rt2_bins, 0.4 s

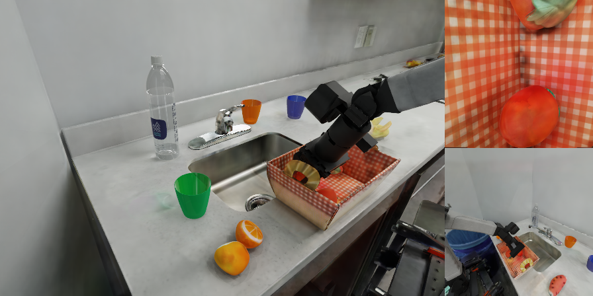R 375 42 51, 44 -9 -89, -90 -1 -44, 23. Camera 87 469 418, 69 -51 -50, -59 -81 1

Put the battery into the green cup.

0 130 128 120 128 128 128 177
